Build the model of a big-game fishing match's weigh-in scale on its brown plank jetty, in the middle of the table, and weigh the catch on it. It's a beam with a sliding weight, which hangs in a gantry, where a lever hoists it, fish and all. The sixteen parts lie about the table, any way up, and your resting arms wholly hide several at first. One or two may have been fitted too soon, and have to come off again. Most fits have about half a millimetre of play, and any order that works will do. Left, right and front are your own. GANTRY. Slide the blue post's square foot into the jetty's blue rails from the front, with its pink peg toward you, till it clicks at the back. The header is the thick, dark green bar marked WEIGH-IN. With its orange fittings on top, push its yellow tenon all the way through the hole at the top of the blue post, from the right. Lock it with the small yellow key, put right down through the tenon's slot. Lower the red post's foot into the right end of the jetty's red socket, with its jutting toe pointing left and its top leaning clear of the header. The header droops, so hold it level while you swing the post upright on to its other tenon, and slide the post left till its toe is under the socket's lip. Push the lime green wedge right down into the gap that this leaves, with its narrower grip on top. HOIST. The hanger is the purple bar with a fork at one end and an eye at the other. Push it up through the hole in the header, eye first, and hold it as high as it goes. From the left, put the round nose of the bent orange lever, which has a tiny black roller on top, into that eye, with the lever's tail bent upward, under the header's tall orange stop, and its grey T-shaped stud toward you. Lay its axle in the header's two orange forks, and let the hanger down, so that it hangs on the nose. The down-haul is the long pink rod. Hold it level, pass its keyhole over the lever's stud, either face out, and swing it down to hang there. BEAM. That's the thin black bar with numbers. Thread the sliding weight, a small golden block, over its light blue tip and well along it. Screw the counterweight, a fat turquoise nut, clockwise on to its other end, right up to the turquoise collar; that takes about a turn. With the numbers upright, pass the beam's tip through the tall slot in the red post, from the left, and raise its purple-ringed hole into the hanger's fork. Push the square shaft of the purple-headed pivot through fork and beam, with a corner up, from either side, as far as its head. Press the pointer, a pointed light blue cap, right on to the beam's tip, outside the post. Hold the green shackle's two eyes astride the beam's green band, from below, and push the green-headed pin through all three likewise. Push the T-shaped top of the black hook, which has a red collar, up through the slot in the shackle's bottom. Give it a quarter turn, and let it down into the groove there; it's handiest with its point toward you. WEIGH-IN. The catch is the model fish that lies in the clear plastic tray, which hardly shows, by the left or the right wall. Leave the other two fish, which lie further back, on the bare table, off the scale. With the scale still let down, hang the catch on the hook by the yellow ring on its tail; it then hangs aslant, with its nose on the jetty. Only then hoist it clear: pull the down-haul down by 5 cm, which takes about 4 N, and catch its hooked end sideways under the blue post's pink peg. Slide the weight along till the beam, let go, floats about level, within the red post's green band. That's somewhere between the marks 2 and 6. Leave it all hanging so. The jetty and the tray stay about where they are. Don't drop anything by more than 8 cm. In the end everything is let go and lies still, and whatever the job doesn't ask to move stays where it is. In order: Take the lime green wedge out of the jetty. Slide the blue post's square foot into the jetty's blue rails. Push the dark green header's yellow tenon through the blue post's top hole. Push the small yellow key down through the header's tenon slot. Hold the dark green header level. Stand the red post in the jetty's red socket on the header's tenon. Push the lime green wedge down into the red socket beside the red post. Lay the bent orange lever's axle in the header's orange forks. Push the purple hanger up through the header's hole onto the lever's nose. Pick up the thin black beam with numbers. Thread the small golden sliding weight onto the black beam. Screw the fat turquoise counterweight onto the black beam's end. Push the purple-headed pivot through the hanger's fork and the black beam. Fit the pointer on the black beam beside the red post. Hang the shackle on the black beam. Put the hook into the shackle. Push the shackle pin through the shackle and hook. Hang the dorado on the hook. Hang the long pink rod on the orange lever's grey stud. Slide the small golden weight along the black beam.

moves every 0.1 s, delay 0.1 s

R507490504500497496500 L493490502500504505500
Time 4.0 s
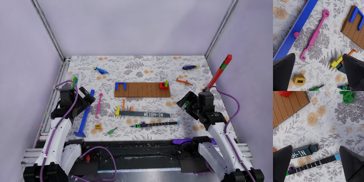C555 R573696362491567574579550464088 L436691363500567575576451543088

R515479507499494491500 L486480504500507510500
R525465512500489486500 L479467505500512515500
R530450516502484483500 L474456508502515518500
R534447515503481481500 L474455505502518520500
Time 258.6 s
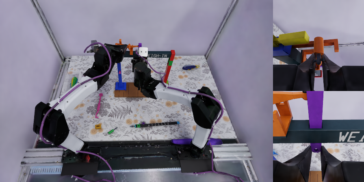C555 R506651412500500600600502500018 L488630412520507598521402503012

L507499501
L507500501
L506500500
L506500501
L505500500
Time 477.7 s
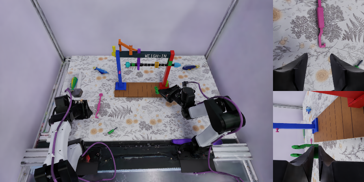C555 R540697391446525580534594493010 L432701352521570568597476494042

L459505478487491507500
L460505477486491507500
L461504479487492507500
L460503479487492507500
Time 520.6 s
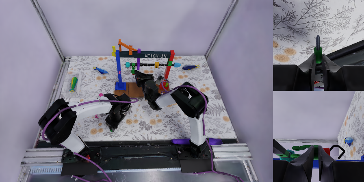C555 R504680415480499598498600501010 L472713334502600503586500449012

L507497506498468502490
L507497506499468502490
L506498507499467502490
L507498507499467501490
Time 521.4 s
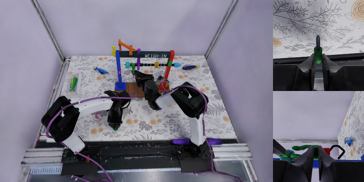C555 R504680415480499598498600501010 L476713335500600501600500493012

L501512504500493501490
L500513503500494501490
L498513502499495501490
L497510502499496501490
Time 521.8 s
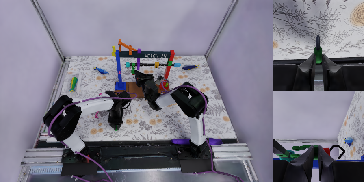C555 R504680415480499598498600501010 L476715336500600501600500497012

L498508502500497501490
L498506502500497501490
L497506501
L497505501
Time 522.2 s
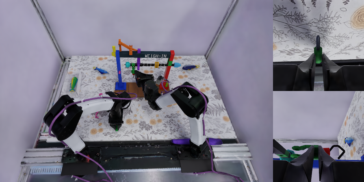C555 R504680415480499598498600501010 L477716336500600502600500498012

L496505501
L496505501
L497504501
L499502501
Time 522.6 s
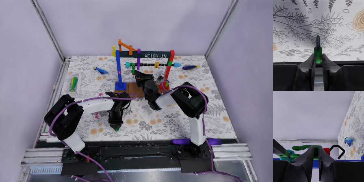C555 R504680415480499598498600501010 L476717336499600501600501499012

hold
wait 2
L500502500
L500505500
L500508499
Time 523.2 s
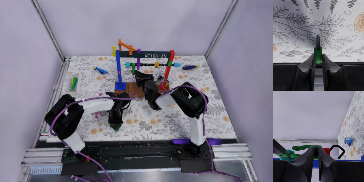C555 R504680415480499598498600501010 L476718336500600501600500500012

L500510498501501501490
L500509499
L501505500
L502503500
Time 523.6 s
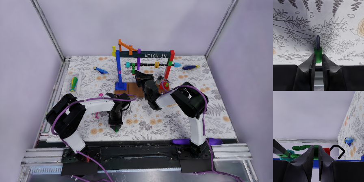C555 R504680415480499598498600501010 L476720336499600501600501500012

hold
hold
hold
hold
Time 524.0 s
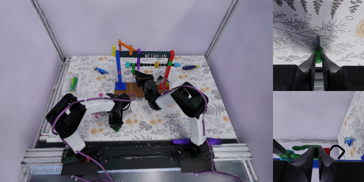C555 R504680415480499598498600501010 L476720336500600501600500500012

hold
L499501499500501501520
L499500500500500500520
L499500501500500500518
hold
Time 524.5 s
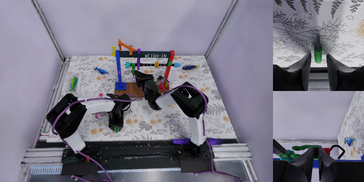C555 R504680415480499598498600501010 L476721336499600501600501500031

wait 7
L500485499
L500470499
L501466497509500499510
L503463496517500498510
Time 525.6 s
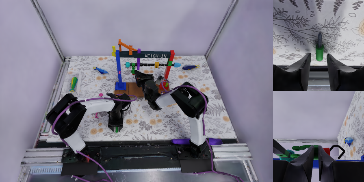C555 R504680415480499598498600501010 L476718336498600502600502500033

L501474491524500498507
L497487488525498499500
L492499490525495501500
L495501496527494500500
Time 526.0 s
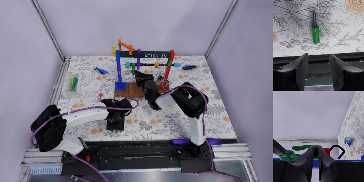C555 R504680415480499598498600501010 L476712329500597523600502494040

L501499501530493497500
L503497502532493495500
L503496504532493494500
L502495504533492494500
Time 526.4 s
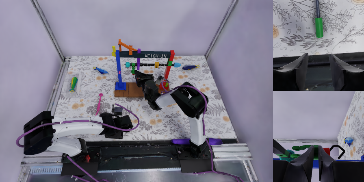C555 R504680415480499598498600501010 L475714324500588547600505492040

L502494505533492494500
L502493504533492493500
L499494504532492494500
L495495505529492495500
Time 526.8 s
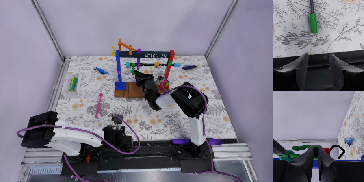C555 R504680415480499598498600501010 L478715321503572569600503493040

L493493507526492495500
L494493512522493495500
L495494516519494496500
L496495517517496496500
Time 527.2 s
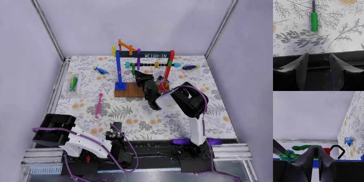C555 R504680415480499598498600501010 L477716320501558581600502497040

L497495514513498498500
L497494511510499499500
L499493508507499499500
L499493506506500499500
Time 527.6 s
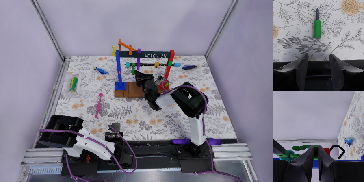C555 R504680415480499598498600501010 L477717323499552585600501500040

L499494506505500500500
L499493505505501500500
L498494505504500501500
L497496503503500501500
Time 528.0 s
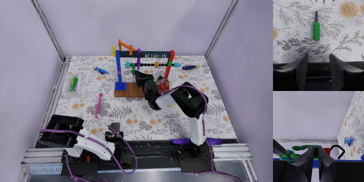C555 R504680415480499598498600501010 L477716324500550587600500500040

L497497502
L498499501
hold
hold
